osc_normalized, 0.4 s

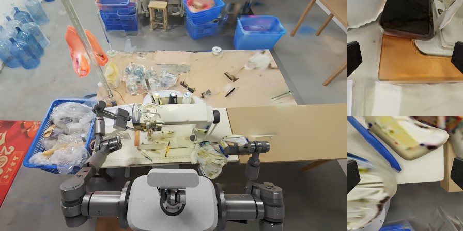R 392 -422 80, 25 2 -97, 2 -100 -2, 94. L 620 306 55, 1 -76 -65, -100 -6 5, 94. Camera -85 3 1316, 54 0 -84, 2 -100 1

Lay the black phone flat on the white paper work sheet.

[0.000, 0.000, 0.000, 0.000, 0.000, 0.000, -0.99, 0.020, -0.039, 0.003, -0.046, -0.062, -0.040, -1.00]
